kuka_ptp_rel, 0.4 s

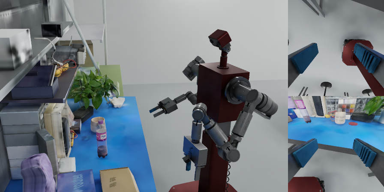R joints 47 -94 81 122 -34 -13 -154, 265 -389 99, 93 -1 -38, -1 -100 -1, 74. L joints -123 -77 111 -116 -33 137 -39, 356 388 121, 3 0 -100, 2 -100 0, 74. Torso joints 111. Base. Camera 967 1467 954, -30 -89 -34, -95 32 0

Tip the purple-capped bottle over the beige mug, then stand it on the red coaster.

SET_base({forward 17.8, left 6.9, turn_left 1.43})
